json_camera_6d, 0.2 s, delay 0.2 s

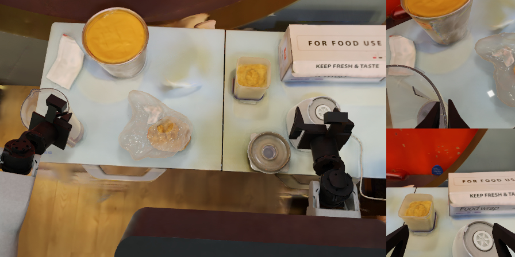R 305 -40 878, 4 -81 59, 100 4 0, 89. L -345 -35 972, 23 -47 85, 88 47 3, 9. Camera 1150, 0 -27 -96
{"right": {"position": [0.305, -0.040, 0.878], "rotation": [0.021, -0.585, -0.811, 0.999, 0.041, -0.004], "gripper": 0.089}, "left": {"position": [-0.345, -0.035, 0.972], "rotation": [0.412, -0.745, -0.525, 0.882, 0.470, 0.026], "gripper": 0.009}}

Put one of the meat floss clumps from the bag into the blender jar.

{"right": {"position": [0.305, -0.040, 0.878], "rotation": [0.021, -0.585, -0.811, 0.999, 0.041, -0.004], "gripper": 0.089}, "left": {"position": [-0.359, -0.021, 0.969], "rotation": [0.573, -0.593, -0.566, 0.716, 0.698, -0.008], "gripper": 0.001}}
